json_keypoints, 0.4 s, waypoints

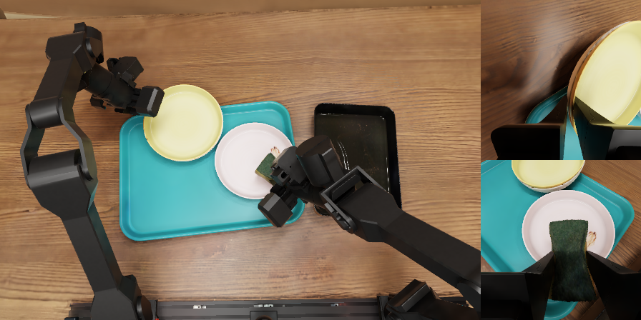R 272 -35 76, 44 45 -78, 72 -69 1, 37. L 445 266 43, 0 -41 -91, -33 -86 38, 4. Camera 62 39 786, 33 1 -94, -2 -100 -2
{"right": {"points": [219.1, -88.6, 169.1, 251.3, -14.9, 75.6, 292.5, -54.1, 76.1]}, "left": {"points": [444.5, 314.6, 152.3, 440.5, 255.4, 47.3, 448.6, 276.3, 38.0]}}

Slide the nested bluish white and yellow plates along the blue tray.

{"right": {"points": [219.1, -88.7, 168.8, 253.4, -17.0, 75.4, 290.4, -52.3, 75.9]}, "left": {"points": [425.2, 328.0, 167.8, 411.7, 271.5, 62.3, 419.5, 288.1, 54.3]}}
